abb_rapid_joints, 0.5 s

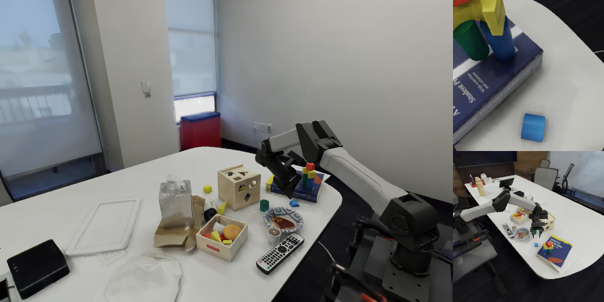R joints -26 166 138 -66 41 100, 423 -296 62, -34 -56 -76, -83 56 -4, 46. Camera 42 539 602, 61 -71 -36, -76 -65 -2
MoveAbsJ [-26.3,166.1,137.7,-65.9,40.6,100.0], vmax, fine, tool0;
g_MoveTo 46.4;

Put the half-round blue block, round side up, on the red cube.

MoveAbsJ [-28.4,167.1,134.4,-61.0,41.3,96.0], vmax, fine, tool0;
g_MoveTo 47.6;
